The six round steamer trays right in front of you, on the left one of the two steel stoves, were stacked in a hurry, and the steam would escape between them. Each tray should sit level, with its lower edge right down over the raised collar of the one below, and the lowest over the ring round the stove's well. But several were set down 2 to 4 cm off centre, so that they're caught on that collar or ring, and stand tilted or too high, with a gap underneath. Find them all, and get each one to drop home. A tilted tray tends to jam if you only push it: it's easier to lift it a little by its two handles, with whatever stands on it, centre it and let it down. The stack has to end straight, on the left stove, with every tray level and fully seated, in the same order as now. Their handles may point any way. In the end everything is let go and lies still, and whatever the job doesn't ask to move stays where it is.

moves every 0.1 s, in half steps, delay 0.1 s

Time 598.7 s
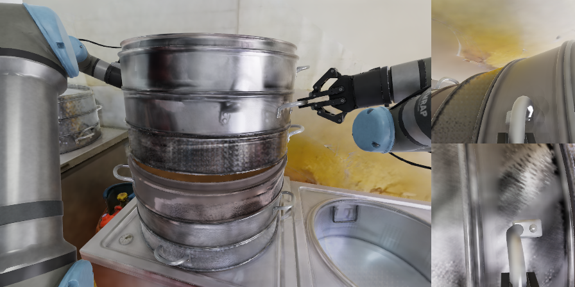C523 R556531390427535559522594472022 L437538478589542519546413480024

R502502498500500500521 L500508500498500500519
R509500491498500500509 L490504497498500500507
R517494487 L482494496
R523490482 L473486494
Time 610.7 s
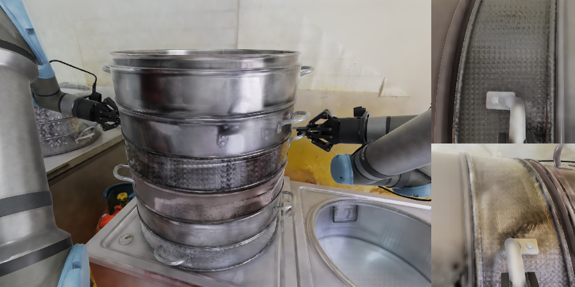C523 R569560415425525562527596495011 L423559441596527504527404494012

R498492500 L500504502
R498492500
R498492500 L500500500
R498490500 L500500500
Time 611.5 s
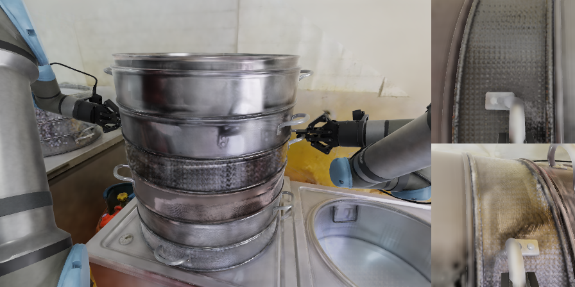C523 R569562415425525562527596495011 L423561441596527504527404494011

R500492500 L500500500498500500490
R500494500
R500496500500500500490 L500500500
R500498500
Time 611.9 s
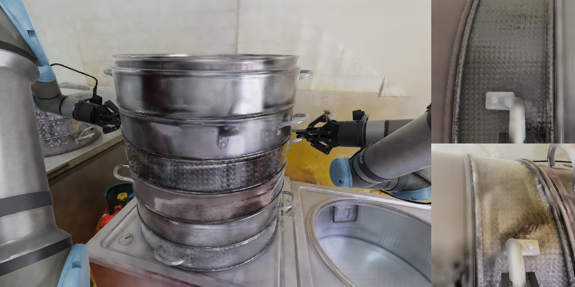C523 R569562415426525562527596495011 L423561440596527504527404495011

R500500500 L500500502
hold
hold
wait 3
R500500500498500500533 L500498500500500500533
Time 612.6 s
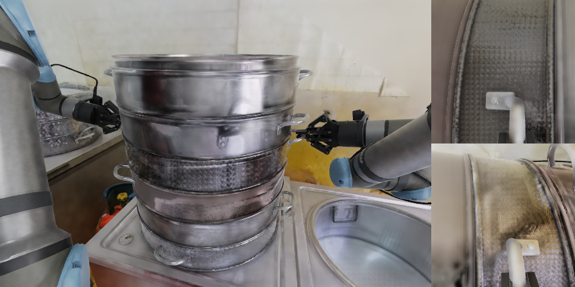C523 R569562415426525562527596495011 L423562440596527504527404495011

R500500500498500500533 L500498500500500500533
R500500498498500500532 L500498500500500500533
R502496498500500500521 L498498500502500500520
R509490491500500500540 L488492501502500500540
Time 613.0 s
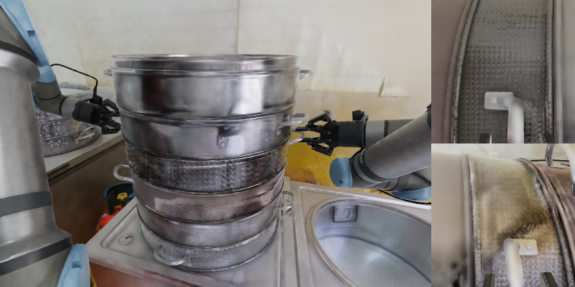C523 R569563415426525562527596494043 L423561440596527504527404495045

R517486487500500500540 L480484500500500500540
R521482482500500500540 L472482498500500500540
R521482482500500500530 L472484498498500500532
R521480482500500500519 L470486499500500500520
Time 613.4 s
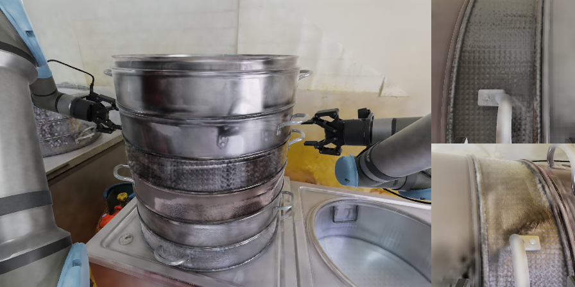C523 R572560412426525562527596494081 L419558440596527504527404494081

R519482484500500500506 L474486498500500500507
R519482484 L474488498
R519484484 L474488498
R521482482 L470486499
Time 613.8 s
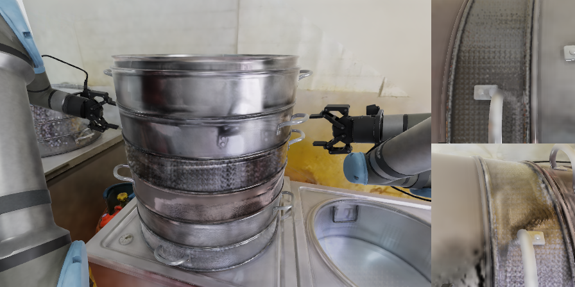C523 R575557410426525562527596494087 L415555440596527504527404494088

R521482482 L472486498
R521480482 L472484498
R519482482 L474488498
R511490489 L482494500
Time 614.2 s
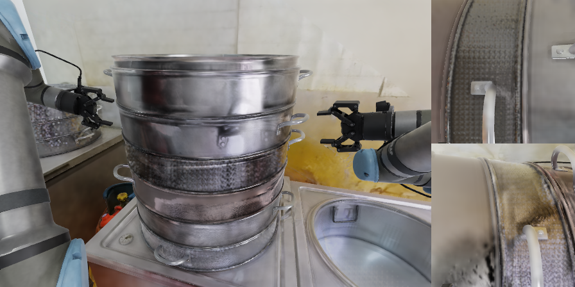C523 R579553406426525562527596494087 L409551440596527504527404494088

R506496496 L492500501
hold
hold
L500504500
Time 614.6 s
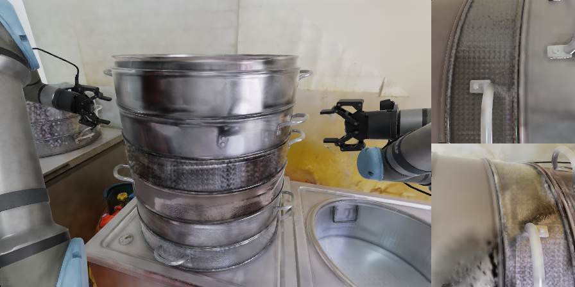C523 R580553406426525562527596494087 L408551440596527504527404494088

hold
hold
hold
hold
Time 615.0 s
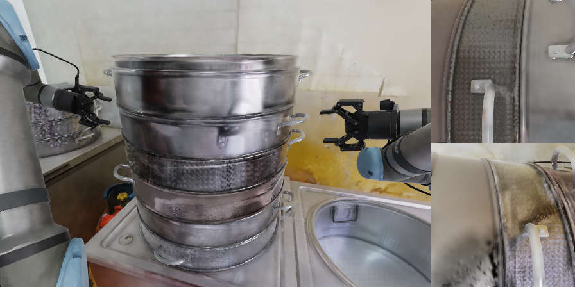C523 R580553406426525562527596494087 L408551440596527504527404494088

hold
hold
hold
hold
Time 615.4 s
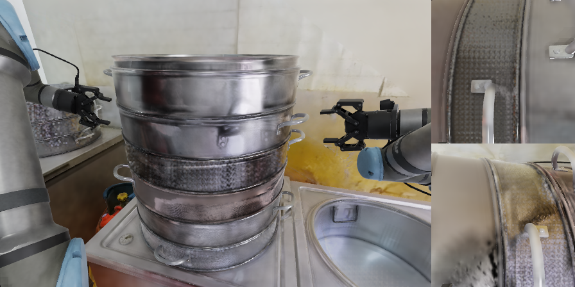C523 R580553406426525562527596494087 L408551440596527504527404494088

hold
hold
hold
hold
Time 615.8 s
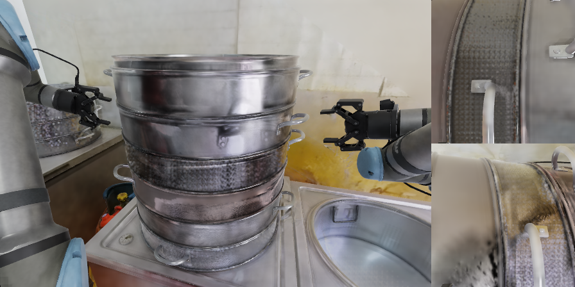C523 R580553406426525562527596494087 L408551440596527504527404494088

done
